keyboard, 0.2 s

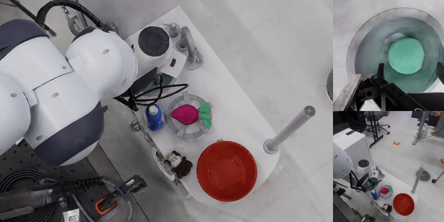R -52 1211 449, -8 98 20, -36 -21 91, 76. Camera 1232, 0 97 25, 100 0 0

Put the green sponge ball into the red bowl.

> a1 f8 w2
